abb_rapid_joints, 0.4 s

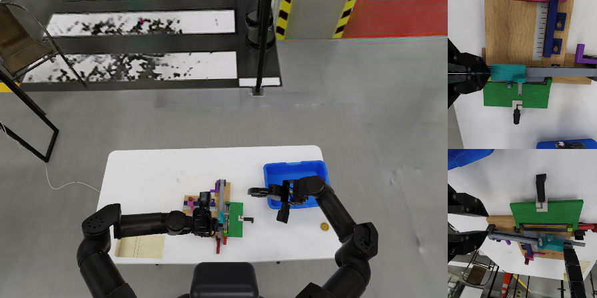R joints -59 -48 64 -69 55 -55 6, 500 -129 130, 22 73 -64, 3 65 76, 24. L joints -77 43 -102 -118 147 6 58, 343 21 102, 13 -25 -96, 0 -97 25, 0. Camera 55 -30 1339, 49 2 -87, 1 -100 -2
T_ROB_R: MoveAbsJ [-58.7,-47.9,64.0,-68.9,55.4,-55.4,5.6], vmax, fine, tool0;
T_ROB_R: g_MoveTo 24.5;
T_ROB_L: MoveAbsJ [-77.4,43.1,-102.1,-118.3,146.6,6.1,58.2], vmax, fine, tool0;
T_ROB_L: g_MoveTo 0.0;

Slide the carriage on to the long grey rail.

T_ROB_R: g_MoveTo 24.2;
T_ROB_L: MoveAbsJ [-77.7,42.5,-102.0,-116.6,146.9,7.1,57.7], vmax, fine, tool0;
